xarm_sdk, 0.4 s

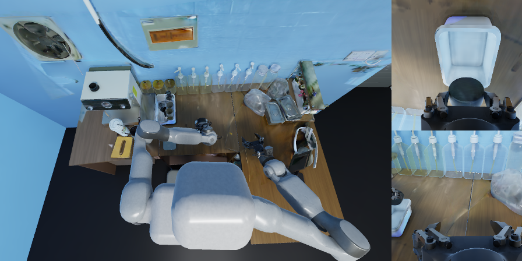R 416 -340 213, 79 21 -58, 25 -97 0, 89. L 555 -44 101, 64 9 -76, -19 98 -4, 64. Camera 44 -6 1276, 35 1 -94, 1 -100 0
right.set_servo_cartesian([416.1, -340.3, 212.8, -179.6, -54.7, 14.4])
right.set_gripper_position(850)
left.set_servo_cartesian([555.3, -44.3, 101.1, -176.8, 40.1, -167.1])
left.set_gripper_position(608)

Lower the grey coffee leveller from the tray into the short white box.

left.set_servo_cartesian([560.1, -45.5, 68.5, -176.4, 39.6, -167.0])
left.set_gripper_position(212)
